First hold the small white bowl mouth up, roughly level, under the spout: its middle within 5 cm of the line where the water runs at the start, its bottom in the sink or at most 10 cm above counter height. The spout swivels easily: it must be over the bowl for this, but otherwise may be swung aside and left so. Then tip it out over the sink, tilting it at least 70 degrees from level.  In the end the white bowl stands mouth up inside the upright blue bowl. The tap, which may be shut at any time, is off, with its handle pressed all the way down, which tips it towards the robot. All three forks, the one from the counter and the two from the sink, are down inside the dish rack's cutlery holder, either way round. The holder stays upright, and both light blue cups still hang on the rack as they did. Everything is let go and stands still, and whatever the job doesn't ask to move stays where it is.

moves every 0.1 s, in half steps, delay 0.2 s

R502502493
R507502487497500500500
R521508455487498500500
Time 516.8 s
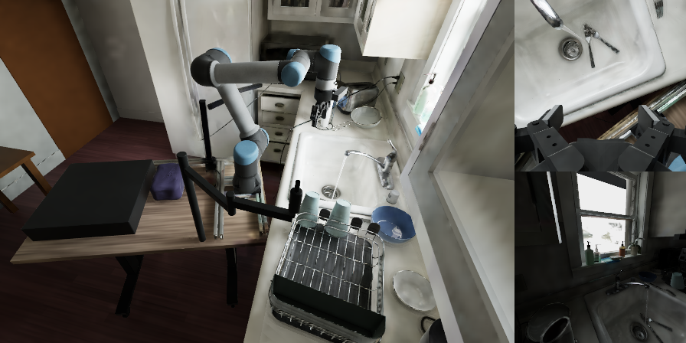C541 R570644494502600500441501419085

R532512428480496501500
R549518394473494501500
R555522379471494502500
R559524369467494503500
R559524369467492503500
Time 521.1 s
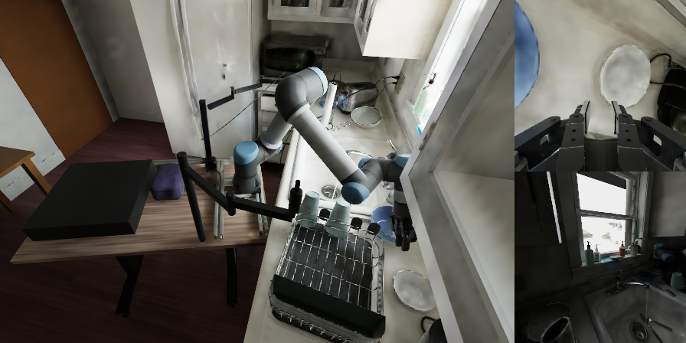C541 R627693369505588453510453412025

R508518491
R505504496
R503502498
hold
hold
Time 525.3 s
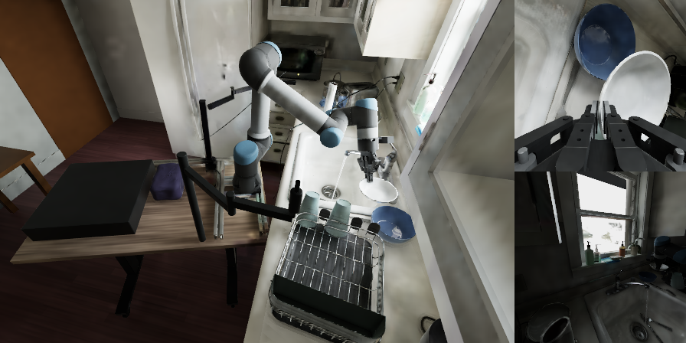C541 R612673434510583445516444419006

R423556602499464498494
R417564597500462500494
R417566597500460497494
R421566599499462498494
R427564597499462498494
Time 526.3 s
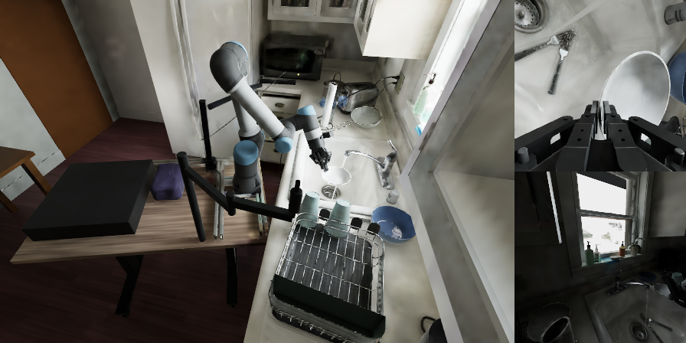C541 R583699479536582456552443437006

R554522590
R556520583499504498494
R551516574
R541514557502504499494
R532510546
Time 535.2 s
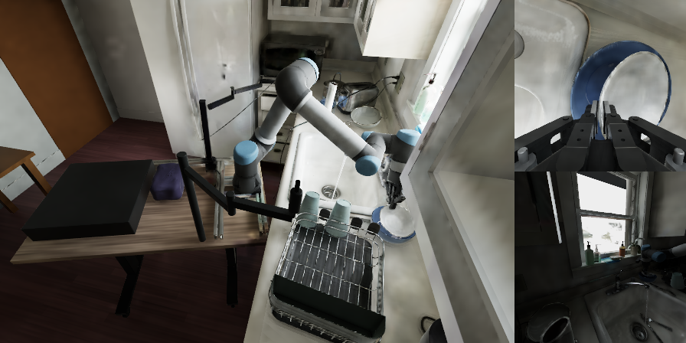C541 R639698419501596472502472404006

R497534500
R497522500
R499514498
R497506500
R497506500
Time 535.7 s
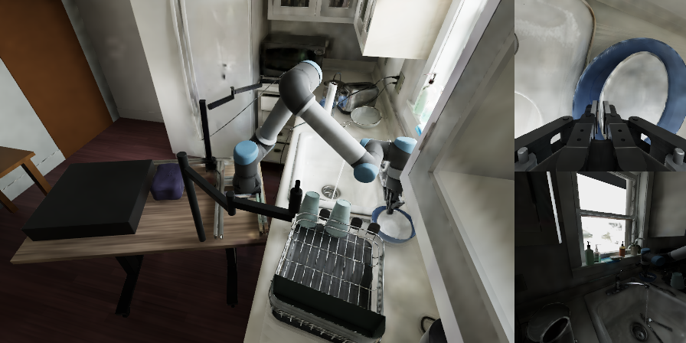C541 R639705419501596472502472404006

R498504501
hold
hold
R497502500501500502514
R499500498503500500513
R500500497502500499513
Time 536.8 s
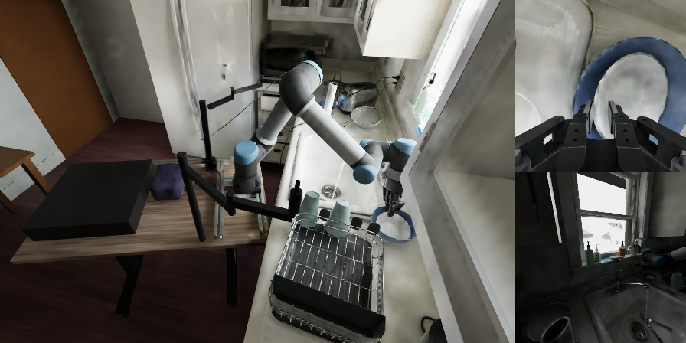C541 R639706418501596473502473404019

R499414521
R500392528
R495382548493484498523
R489390560489468496523
R478406579483444491523
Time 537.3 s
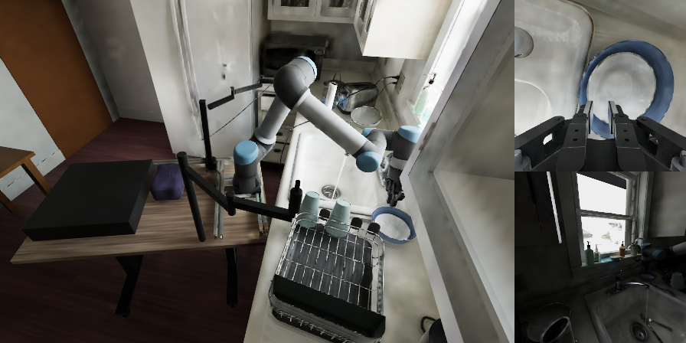C541 R638691422501596473503473404019

R473416588481432489510
R471426598477424487500
R472426596478426489500
R476432598480428488500
R482434599481430489500
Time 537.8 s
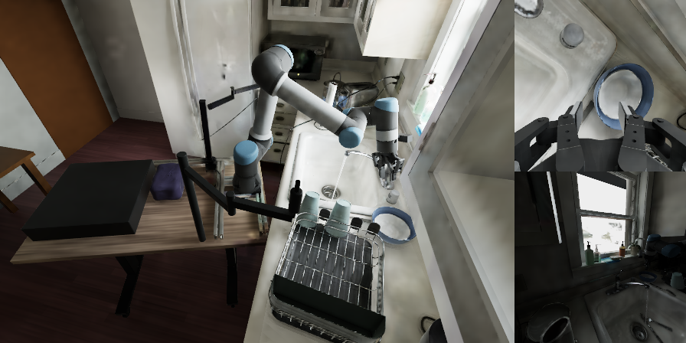C541 R633671441525590465546457422042

R496448603483434488500
R508458606486438488500
R525476611490446487500
R537486614494452489500
R550498617495456491500
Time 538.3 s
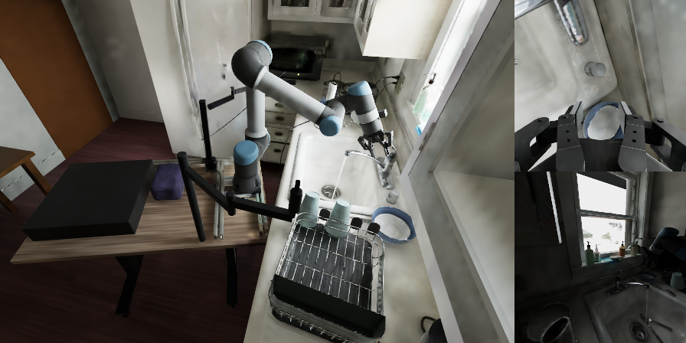C541 R633660464549583473572444459042

R555504617495456491500
R555504614495460491500
R553504608498462491500
R541502587499470493500
R534502568498476494500
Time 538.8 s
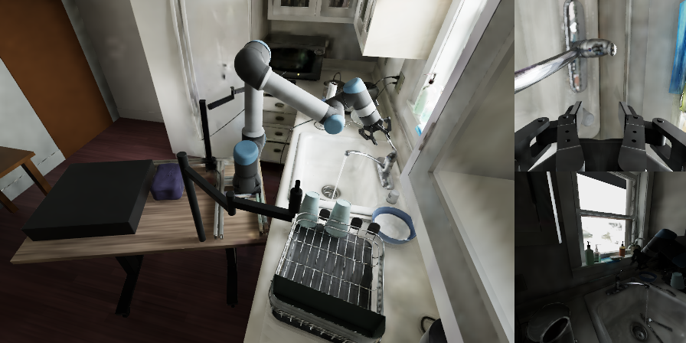C541 R643661487560579487577439483042

R520498541498486497500
R513498526499492498500
R503498510
R501498507
R501498504
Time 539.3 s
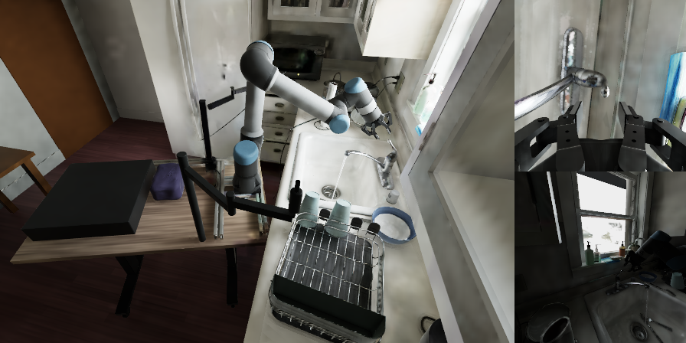C541 R649661498564577495577436494042

R501498504
R501498504
R501498504
hold
hold
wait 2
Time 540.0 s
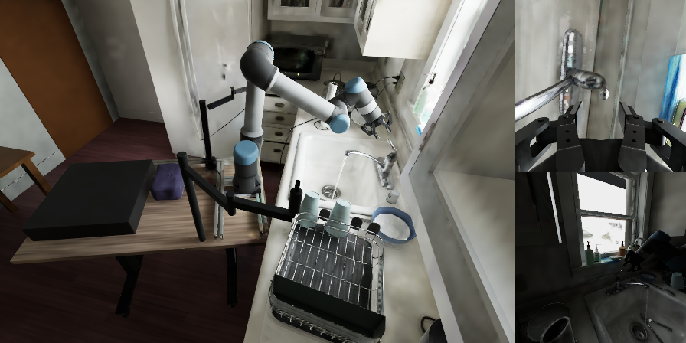C541 R649661498564577495577436495042

R503502500
R503506500
R516516500
R524526501
R537538501
R540544502
R534544501
R523542500
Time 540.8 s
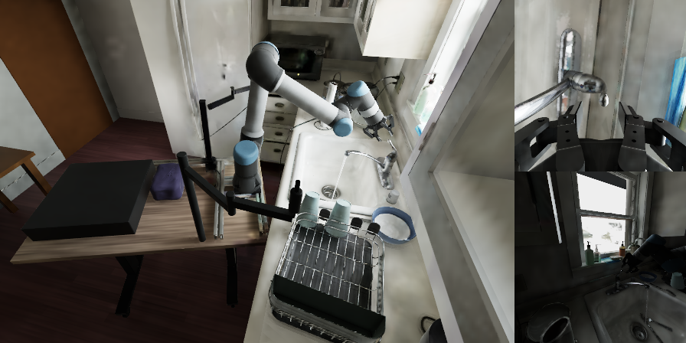C541 R654666499564577495577436495042

R502532499
R487526500
R476518502
R473514501
R474512500
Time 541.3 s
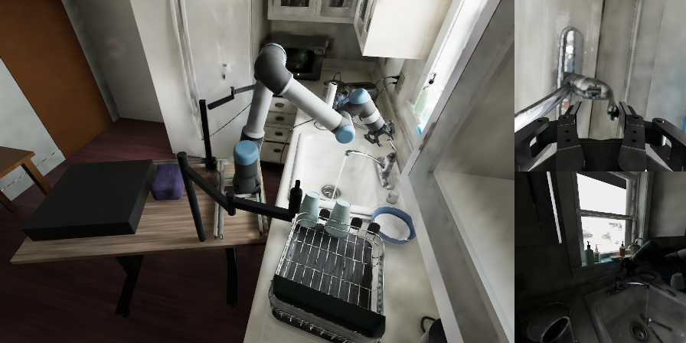C541 R656674499564577495577436495042

R474512500
R483508498
R488504497
R495500497
R496500495
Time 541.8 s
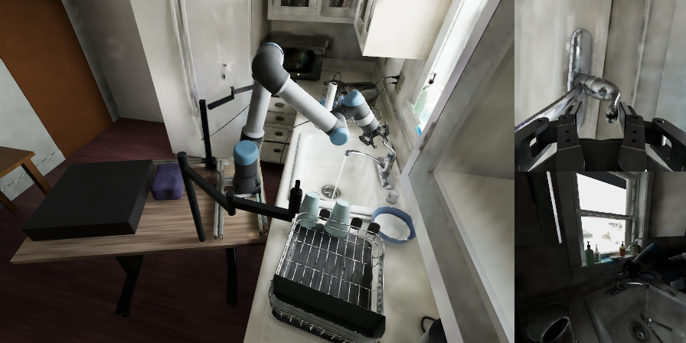C541 R651676500564577495577436495042

R498500497
R498500497
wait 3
R499500498
R496502498
R494502499
R494502499
R496502501
R496504501
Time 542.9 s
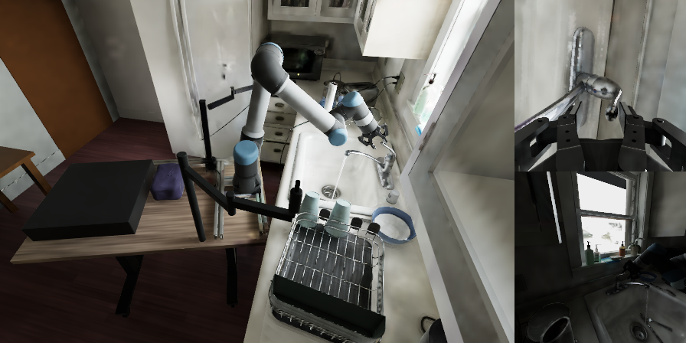C541 R650677499564577495577436495042

R496504501
R496504501
R496504501
R496504501
R496504501
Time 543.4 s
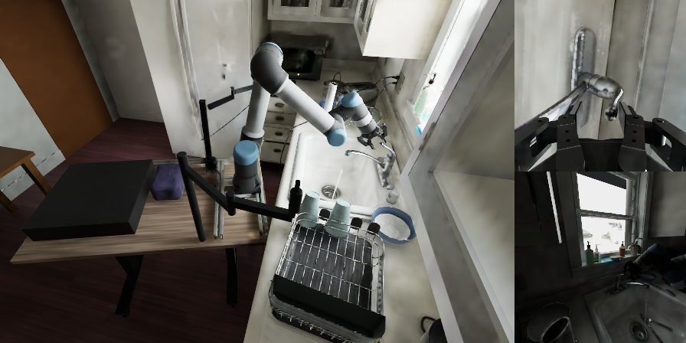C541 R649677499564577495577436495042

R496504501
R496504501
R500500500
hold
hold
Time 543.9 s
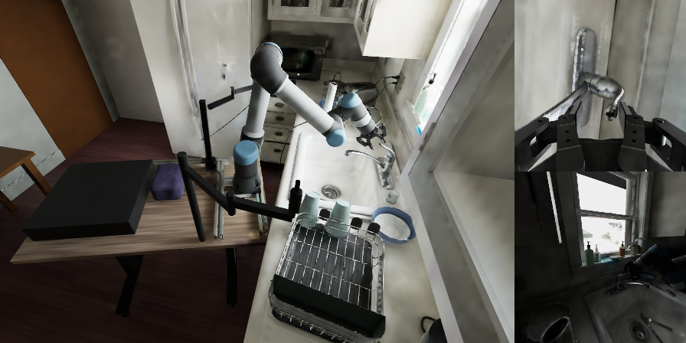C541 R649678499564576495576436495042

hold
hold
R496494501
R493486501
R481460502
R473442501
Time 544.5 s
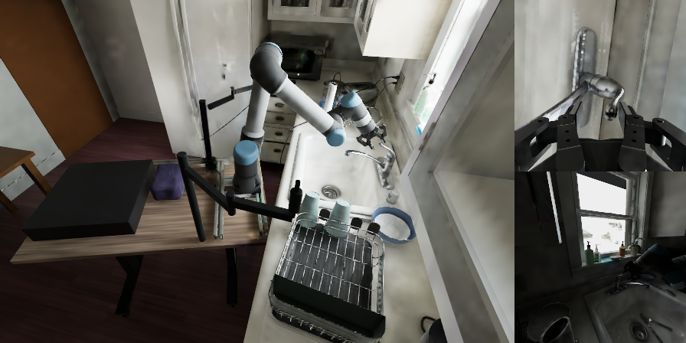C541 R648677499564577495577436495042

R457410501500502500500
R448394498501504502500
R418422478509522511494
R395464458516540523494
R374506439523556533494
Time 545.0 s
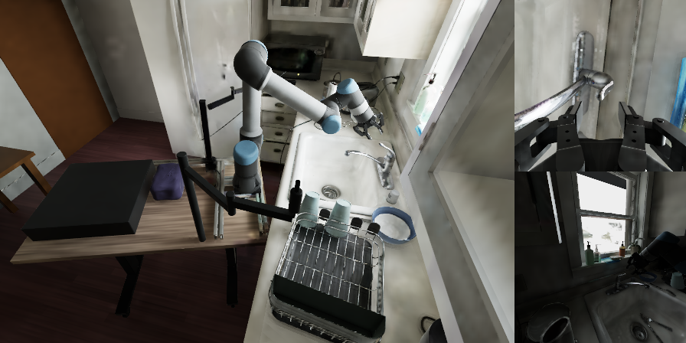C541 R639661499562578495578437492042

R369516436523560535500
R365526434526562536500
R364526435524562537500
R366528435525560534500
R370530437523558535500
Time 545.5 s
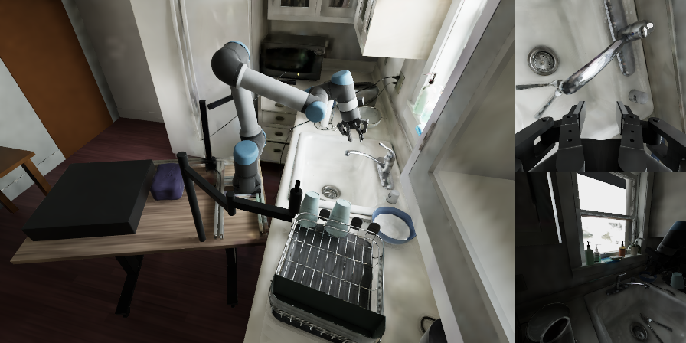C541 R611663486536592488578463449036

R384542444522554531500
R396552453521550529500
R420574464515542522500
R439588472512536518500
R466612483507528512500
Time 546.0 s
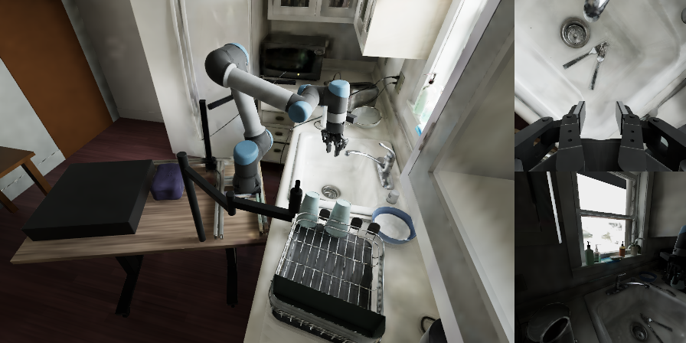C541 R582673473506600497551494414036

R481626489506522508500
R496642498502516503500
R503646500500514500500
R508650504500512500500
R509650505500512500500
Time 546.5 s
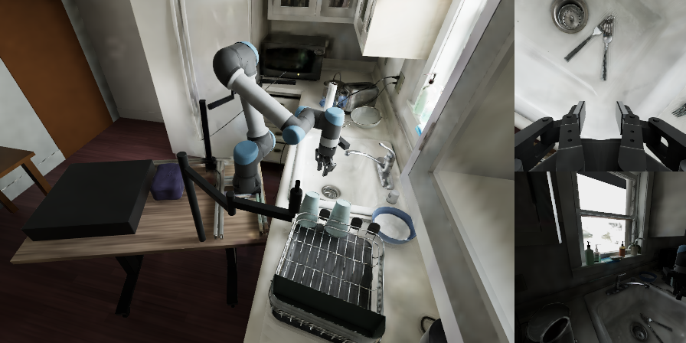C541 R578702470500600500536500407036

R509648505498510501500
R509644505497510502500
R514634502494506505500
R518624501492504506500
R519604498489500506500
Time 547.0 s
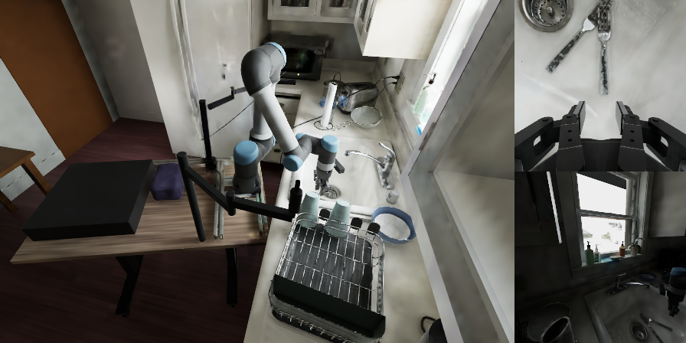C541 R580735471499600498528499404036

R519590498489500506500
R513556497493500503500
R510534500
R504510502
R504506502
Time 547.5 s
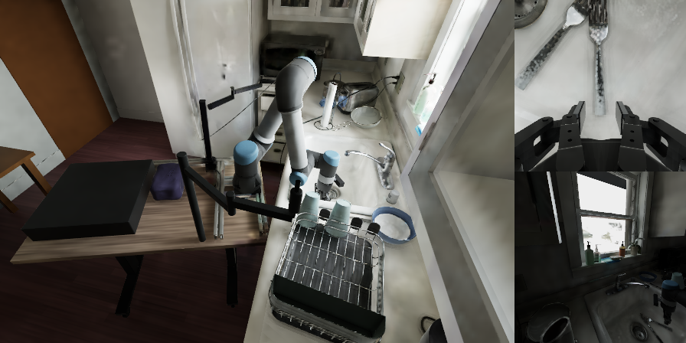C541 R583752470495600492528494404036

R501502502
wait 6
R499510498
R495520497500498497500
R492538496
R488548494501498494500
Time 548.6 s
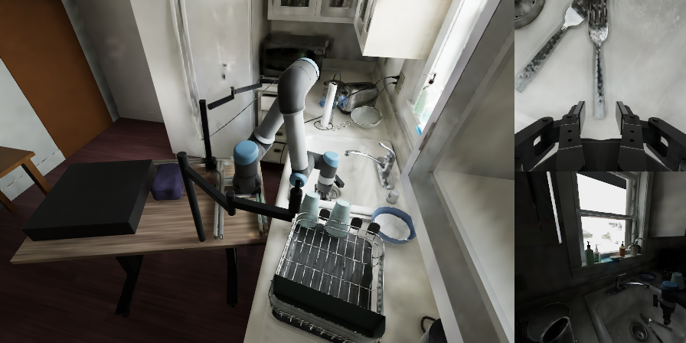C541 R584754470496600492528493404036

R492550496
R495542497
R499528498
R499518498
R499508498
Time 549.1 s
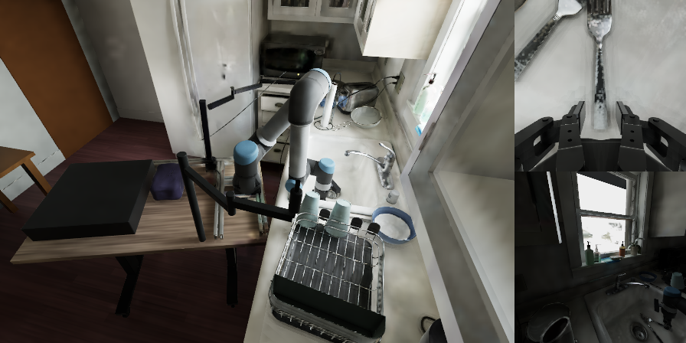C541 R582763469499600492529493405036

hold
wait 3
R500502500
R500504500
R500504500
R500504500
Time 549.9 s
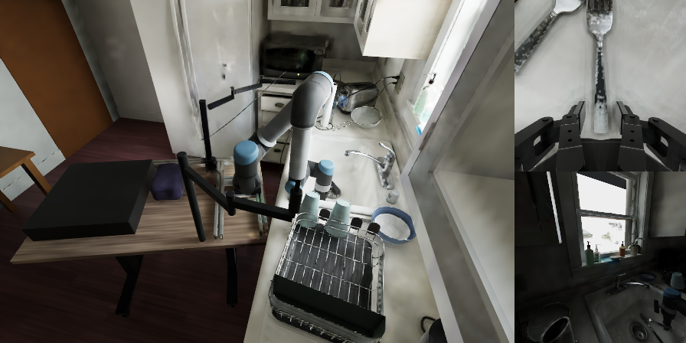C541 R582765469499600492529493405036

R500504500
R500504500
R500504500
R502504499
R502504499
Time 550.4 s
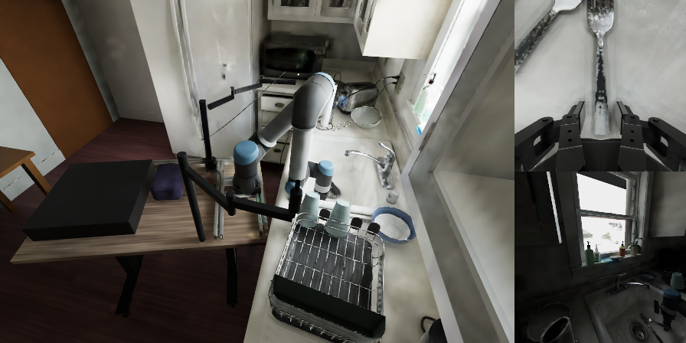C541 R582766469498600492529493405036

R502504499
R500504500
R500500500
R500500500
hold
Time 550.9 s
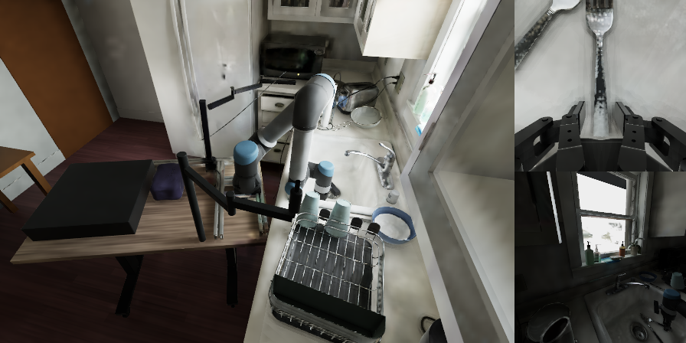C541 R582766469499600492529493405036

hold
R500498500
R498496501
R498494501
R500496500
R500496500
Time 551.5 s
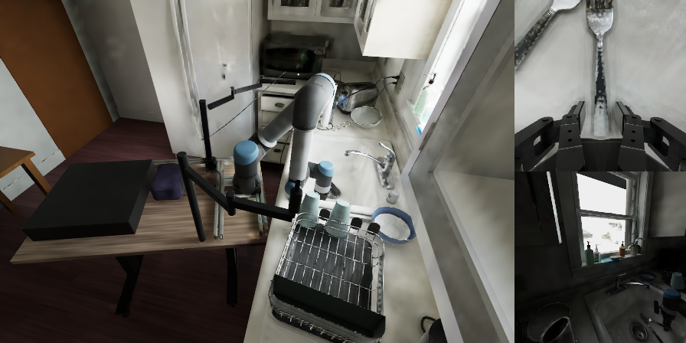C541 R582766469499600492529493405036

R500496500
R500494500500500500464
R500494500500500500464
R500496500500500500464
R500498500500500500480
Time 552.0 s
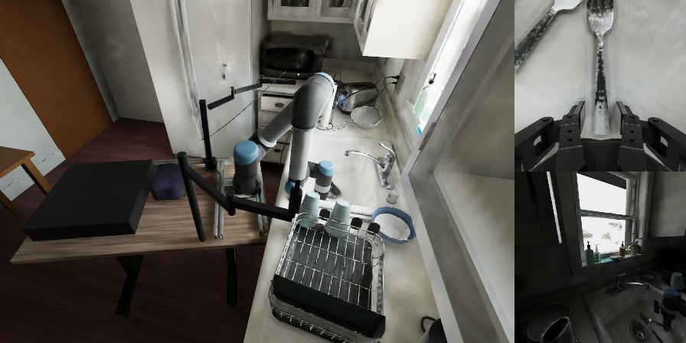C541 R582765469498600492529493405020

R500498500500500500484
R500498500500500500484
R500488500500500500484
R500478500
R497446502
R493420503
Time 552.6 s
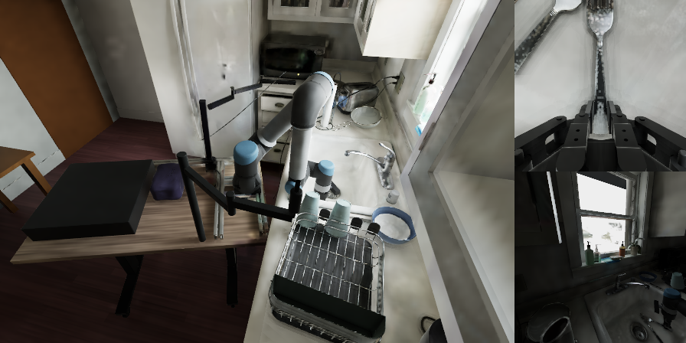C541 R582764469498600492529493405016

R480384511
R472368517
R470358514
R475358507
R486358488
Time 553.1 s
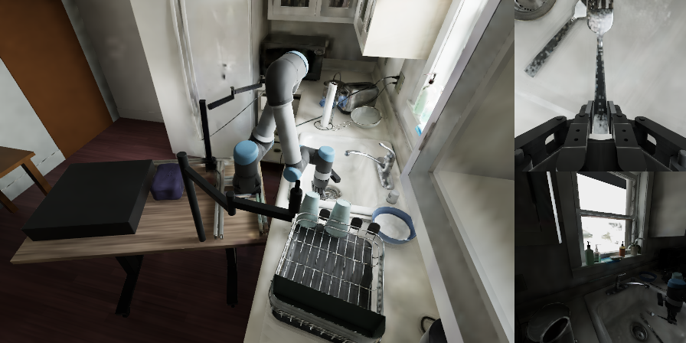C541 R578742471498600492529493404016

R496358473
R507358454
R510360448
R513360446
R513360446499502498490
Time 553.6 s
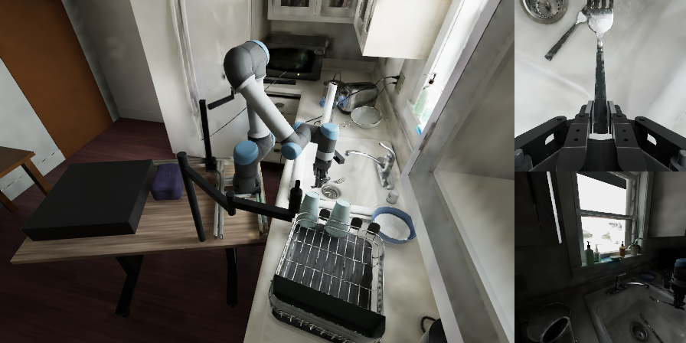C541 R576711467498600492529493405016

R512364442
R511366437497500500490
R510380426492494506490
R509390416487490510490
R506412398482486517490
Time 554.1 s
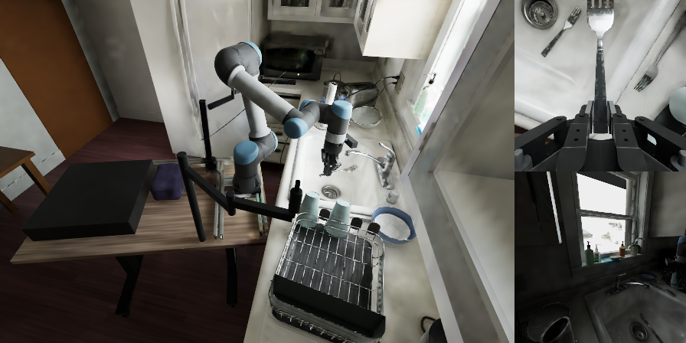C541 R579677452498600491529492405016

R505426388479482519490
R504444371474476526490
R503454362471472528490
R502462352467470532490
R501464351465470530490
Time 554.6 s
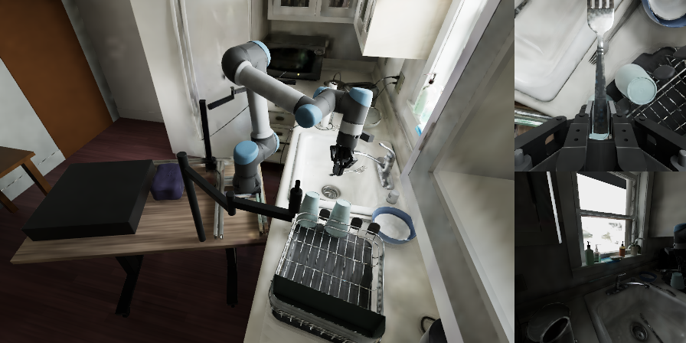C541 R580662429486596475543483412016

R503466349464468532490
R503466349467468532490
R503466349465468533490
R503466349467470532490
R503466349465470533490
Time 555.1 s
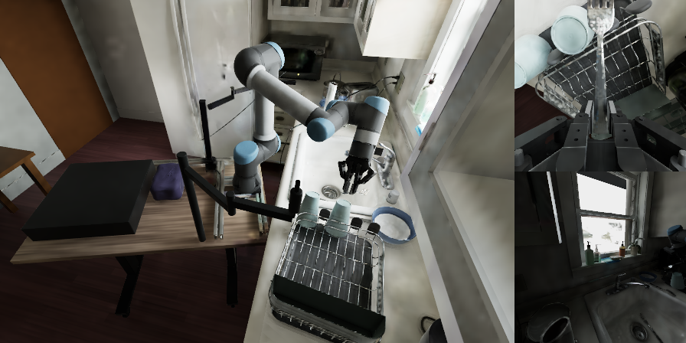C541 R580653392474577443571475434016

R503468349467470532490
R503466349465468533490
R504466351467468532490
R503468359467470532490
R504472367470472529490
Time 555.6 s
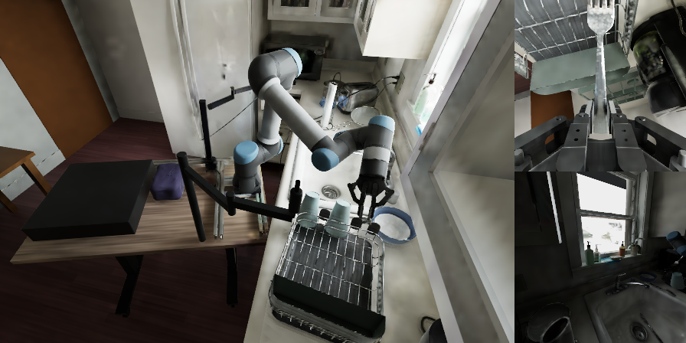C541 R581645358475551418590481461016

R502478393476478524490
R504484415482482519490
R503492452490490510490
R500496472494494505490
R501500492
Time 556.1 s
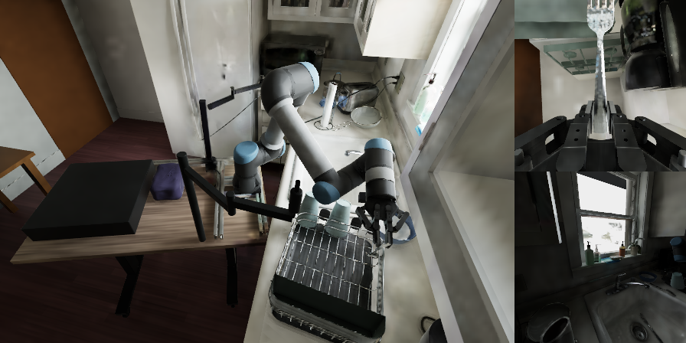C541 R581640337482532407597491478016

R501502494
R502504496
R502502499
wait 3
R498500494
R497500490498502501490
R488500466494506505490
R480498447491508507490
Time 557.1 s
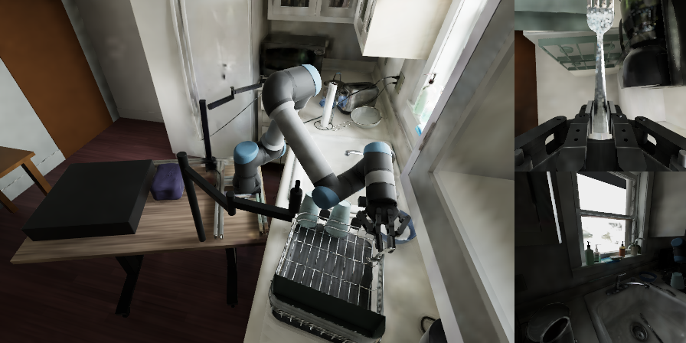C541 R581639334483530406598492480016

R470498421486510508490
R466496409485510510490
R464498403483510511490
R464500406484510512490
R468512418489510509490
